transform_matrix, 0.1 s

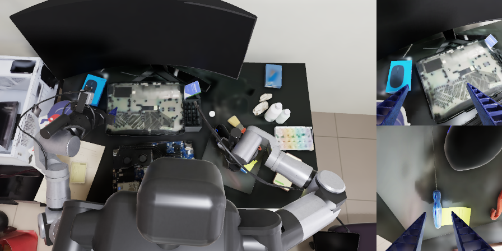R 280 -246 43, 0 0 -100, 81 -59 1, 46. L 441 311 220, 78 -23 -59, -29 -96 -1, 103. Camera 37 -34 1210, 32 1 -95, 6 -100 1
right matrix: 0.593 0.805 0.004 0.280 0.805 -0.593 -0.003 -0.246 0.000 0.005 -1.000 0.043; gripper: 0.046
left matrix: 0.558 -0.293 0.776 0.441 -0.178 -0.956 -0.233 0.311 0.810 -0.008 -0.586 0.220; gripper: 0.103

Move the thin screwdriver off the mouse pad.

right matrix: 0.592 0.806 0.004 0.279 0.806 -0.592 -0.004 -0.245 0.000 0.005 -1.000 0.040; gripper: 0.047
